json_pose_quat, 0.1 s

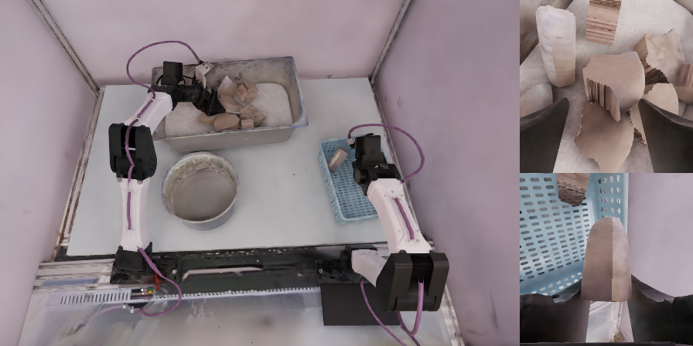R 231 -399 146, 43 -50 -76, 8 -81 58, 37. L 576 118 106, 42 -77 -48, -80 -57 19, 83. Camera -158 -29 966, 46 -1 -89, -1 -100 1
{"right": {"position": [0.231, -0.399, 0.146], "rotation": [0.288, 0.931, 0.106, 0.197], "gripper": 0.037}, "left": {"position": [0.576, 0.118, 0.106], "rotation": [0.305, 0.786, -0.352, 0.407], "gripper": 0.083}}

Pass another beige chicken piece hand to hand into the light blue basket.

{"right": {"position": [0.224, -0.415, 0.121], "rotation": [0.360, 0.911, 0.078, 0.184], "gripper": 0.027}, "left": {"position": [0.580, 0.085, 0.085], "rotation": [0.324, 0.780, -0.358, 0.399], "gripper": 0.084}}
